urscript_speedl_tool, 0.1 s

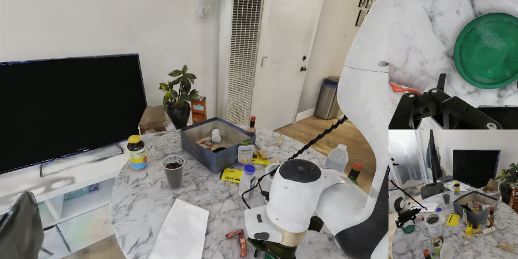R 199 581 283, 0 100 0, 65 0 -76, 88. Camera 583, -1 46 89, 100 2 0

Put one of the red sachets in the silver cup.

speedl(in_tool([-0.002, -0.004, -0.009, 0.00, 0.00, 0.00]), a=5)
rq_move(0)
